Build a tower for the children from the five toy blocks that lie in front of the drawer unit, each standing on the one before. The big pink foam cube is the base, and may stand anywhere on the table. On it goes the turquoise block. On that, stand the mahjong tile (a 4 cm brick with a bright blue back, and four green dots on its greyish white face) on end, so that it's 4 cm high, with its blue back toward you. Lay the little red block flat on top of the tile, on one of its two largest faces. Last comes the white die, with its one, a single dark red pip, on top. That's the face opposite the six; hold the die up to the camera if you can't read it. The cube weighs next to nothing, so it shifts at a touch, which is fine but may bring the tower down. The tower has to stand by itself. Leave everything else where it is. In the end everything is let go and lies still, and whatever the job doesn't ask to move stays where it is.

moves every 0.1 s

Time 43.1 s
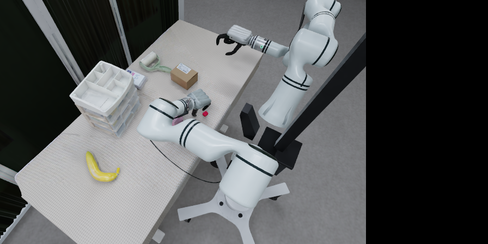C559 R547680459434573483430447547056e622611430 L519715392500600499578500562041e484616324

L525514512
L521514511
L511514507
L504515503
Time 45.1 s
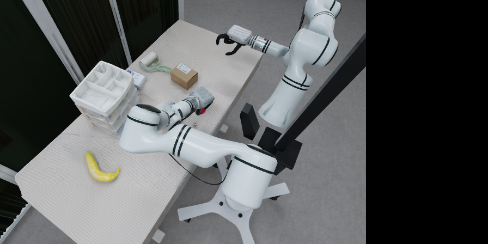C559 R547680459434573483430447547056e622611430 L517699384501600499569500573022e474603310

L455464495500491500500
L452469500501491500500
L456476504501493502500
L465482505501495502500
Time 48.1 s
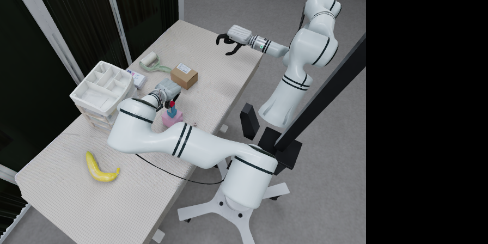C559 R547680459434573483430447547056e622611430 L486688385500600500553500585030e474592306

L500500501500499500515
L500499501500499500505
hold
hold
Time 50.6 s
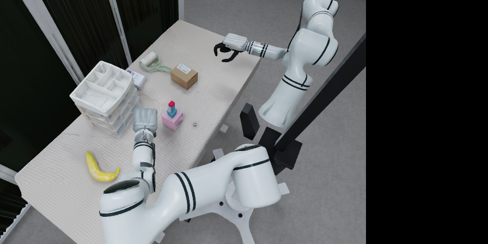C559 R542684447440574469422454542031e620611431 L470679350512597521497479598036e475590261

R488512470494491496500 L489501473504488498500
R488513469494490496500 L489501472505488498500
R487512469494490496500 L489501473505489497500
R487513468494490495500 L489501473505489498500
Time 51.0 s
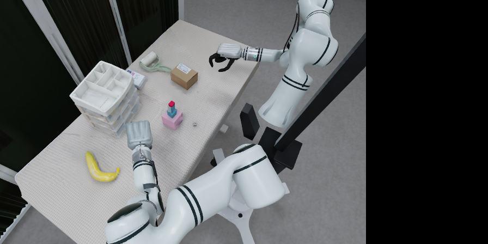C559 R537689435449574456414462535031e616611433 L465679339510595530481473594036e479593252

R487513468494490495500 L488501472505488499500
R488513468495491495500 L489502473504488498500
R488512468495491495500 L489501473505489499500
R488513467494491495500 L488501472505488499500
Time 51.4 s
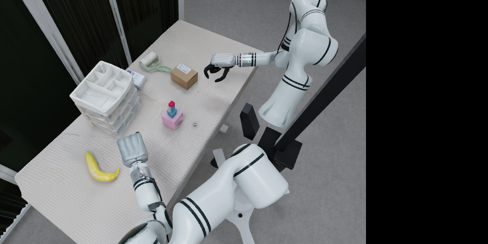C559 R532694422461573444408471526031e610611435 L460679327506593538465467588036e483596245

R488513469495491495500 L489502472505488499500
R488513468495491494500 L489502473505489500500
R487513468495491494500 L489502472505489500500
R487513468495491495500 L489502472505489500500
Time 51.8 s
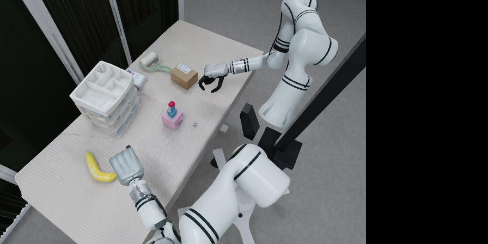C559 R527700409474572435403479516031e603612436 L455680316499590544451461578036e488600239

R488513469495491494500 L489501472505488500500
R488514468495491494500 L488501472505488501500
R488513469495492494500 L488502473505489501500
R488514469496492494500 L488502472505488501500
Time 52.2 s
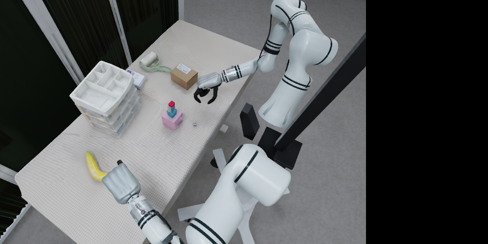C559 R523705397489569428401489505031e595615436 L450680304490586549440455566036e493605234

R488513472497492494500 L489501473505489501500
R489511475497493495500 L490500477505490501500
R491508482498495496500 L492500484503493502500
R494509487498496497500 L494500486503495501500
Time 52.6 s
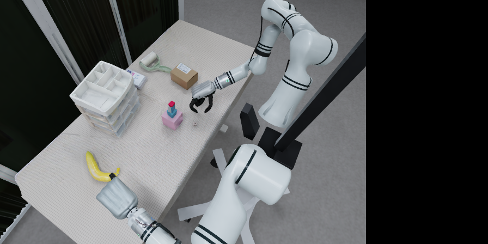C559 R519709388500566425400496497031e587617436 L447680296483583553433451556036e497608231

R495509491498497498500 L494500487502496501500
R497509492499497498500 L494501488501496501500
R498507493500497498500 L496501491502496501500
R498506494 L497501492502497501500
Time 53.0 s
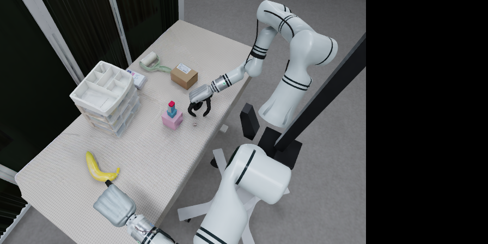C559 R518713385504565424400498493031e583619435 L445680291479582553431449551037e498610230

R498505496499499499500 L497500493
R498505496499498499500 L497500494501498500500
R498505496 L497500494501497501500
R499506495500498499500 L497500494
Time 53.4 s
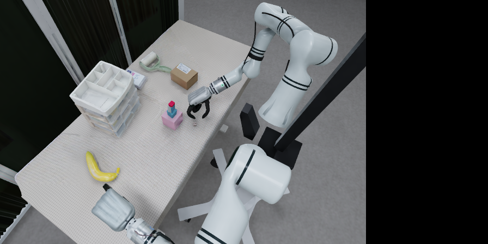C559 R517714383506564424400499491031e582620434 L444680289476581554430448548037e499611230

R500504497 L498500496
hold
hold
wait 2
R495503496
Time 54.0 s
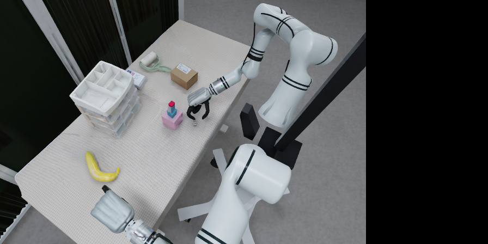C559 R517715383507564424400500490031e581621434 L443680288476581554430447548037e499611230

R489506493
R488508493
R490509495
R494512497
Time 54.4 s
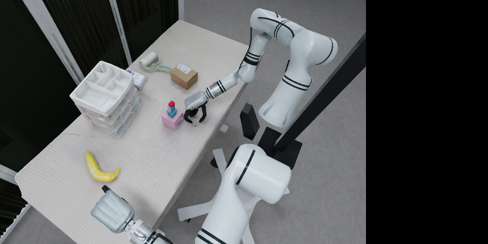C559 R513719380507565424400500490031e578625432 L443680288476581554430447548037e499611230

R497515499
R499512500
R501509500
R500504500499500500475
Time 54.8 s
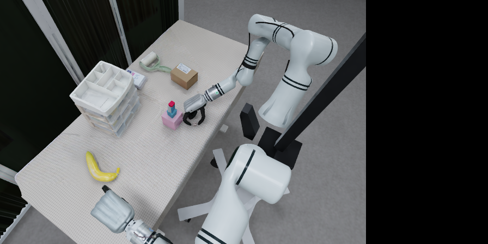C559 R513723380507564424400500490023e577629431 L443680288476581554430447548037e499611230

R500502500499500500475
hold
hold
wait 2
R500494501
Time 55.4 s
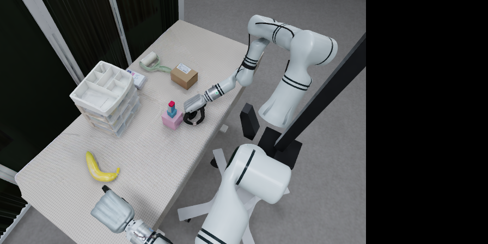C559 R513723380508564423401500490014e577629431 L443680288476581554430447548037e499611230

R500488501
R501483502508499501491
R502482502516497502491
R507485503515497501491
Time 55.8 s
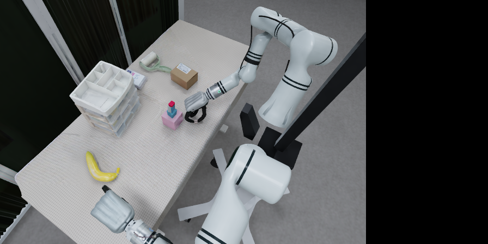C559 R514718380509575435401499485014e579623433 L443680288476581554430447548037e499611230

R512491506515498501491
R515495507516497502491
R516498505516497502491
R514499509517497503491
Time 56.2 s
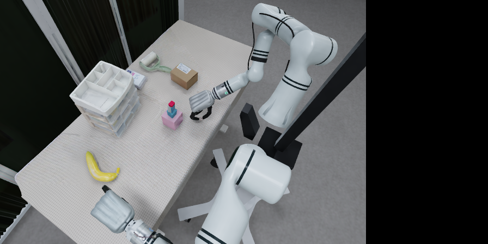C559 R520716384509590457402500479014e579621434 L443680288476581554430447548037e499611230

R513498509516497503491
R509498513516497504491
R505499515516497504491
R500500516516497504491
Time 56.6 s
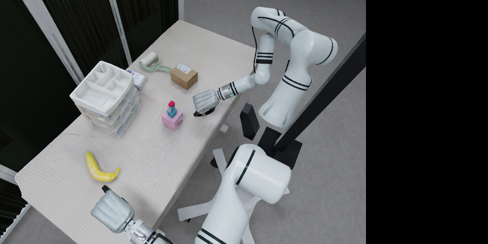C559 R523716390506598481404500473014e579623433 L443680288476581554430447548037e499611230

R497500514515497504491
R494499515516496505491
R493499515516496506491
R492499514516496506491
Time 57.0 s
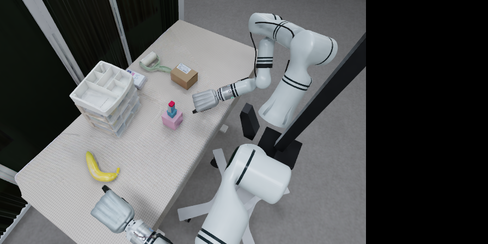C559 R520715396498600506406500467014e577627431 L443680288476581554430447548037e499611230

R492500513516496506491
R491500514516496506491
R491500514516496506491
R491500514516496507491
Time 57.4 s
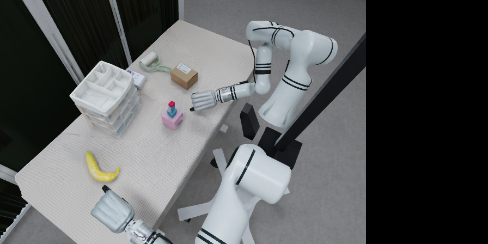C559 R516715402488595529408500461014e576632429 L443680288476581554430447548037e499611230

R491501513516496507491
R492501512515496507491
R494501510512497506491
R496501508510498505491
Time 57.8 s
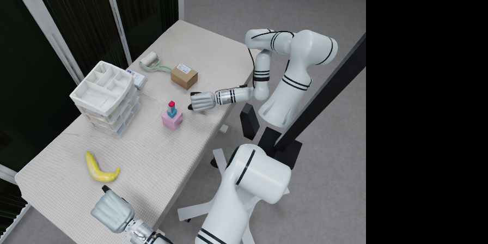C559 R513716407478586547410500456014e576638425 L443680288476581554430447548037e499611230

R497503506507498504491
R498506504506498503491
R498506504506498503491
R498506502506498503491
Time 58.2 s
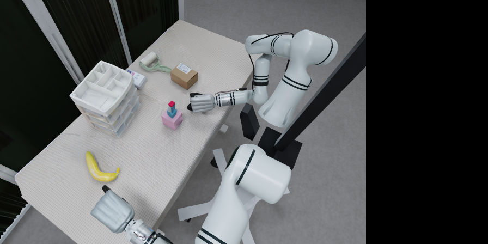C559 R512718409472580554411500454014e577642423 L443680288476581554430447548037e499611230

R498506503506499503491
R499504502503500502491
hold
hold
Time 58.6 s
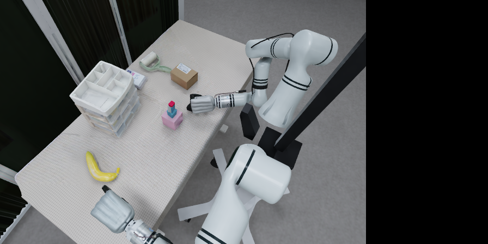C559 R511719410470577557412500453014e578645421 L443680288476581554430447548037e499611230

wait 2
R501503500
R501506500
R502507500
R502506500
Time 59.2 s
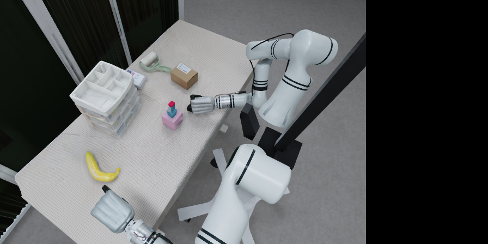C559 R512721410470577557412500453014e578647420 L443680288476581554430447548037e499611230

R501506500
R500506500
R500505500
R500504499
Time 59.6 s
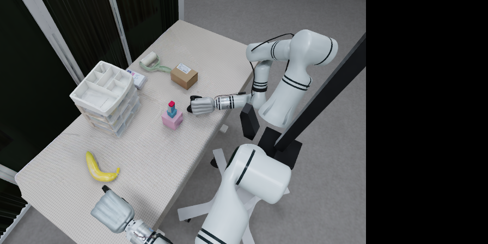C559 R512723410470577557412500453014e578648419 L443680288476581554430447548037e499611230

R501502499500499499526
R501501500500499499526
R500500501500500500517
R499500500500500500505
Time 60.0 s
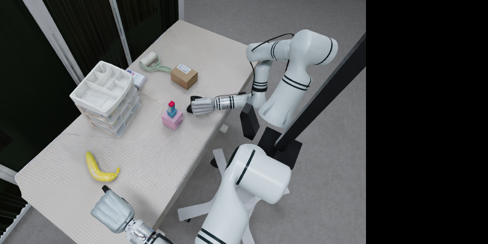C559 R512723410470577557412500453028e578648419 L443680288476581554430447548037e499611230

hold
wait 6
R500496500
R500492500
R500487501
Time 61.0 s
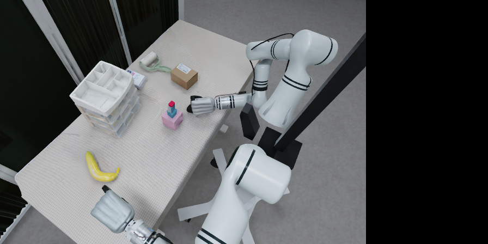C559 R512721410470577556412501453028e578646421 L443680288476581554430447548037e499611230

R500485502
R499488501494500497500
R499491501487500493500
R499491503485500492500
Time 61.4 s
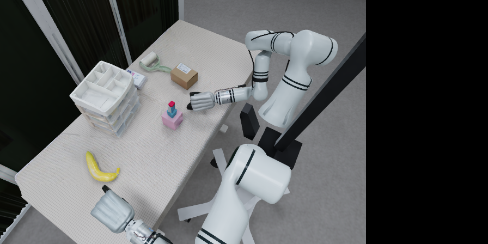C559 R512717409476586545412500453028e576637426 L443680288476581554430447548037e499611230

R500491503485500492500
R500492503485500492500
R500492505486500492500
R501493506486499491500
